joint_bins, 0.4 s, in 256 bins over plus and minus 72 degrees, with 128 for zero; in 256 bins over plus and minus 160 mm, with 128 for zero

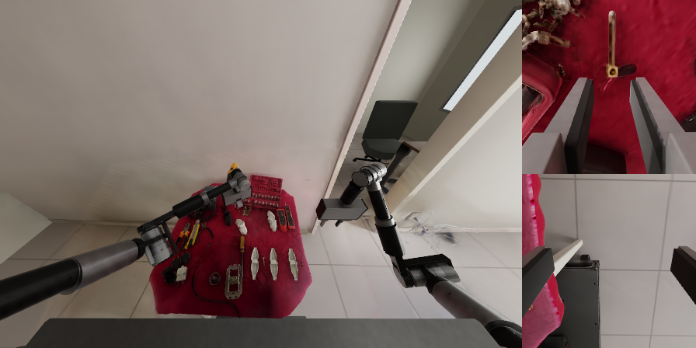R joints 137 -73 -108 -103 35 135 30, 495 -299 142, 9 0 -100, 0 -100 0, 59. L joints -133 -96 149 -67 -21 95 98, 688 141 31, 19 11 -98, -47 88 0, 18. Torso joints 555. Base. Camera 139 1 719, 77 0 -63, 0 -100 0

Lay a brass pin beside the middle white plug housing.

128 128 128 128 128 128 128 187 130 127 128 131 130 124 129 53 128 128 128 128
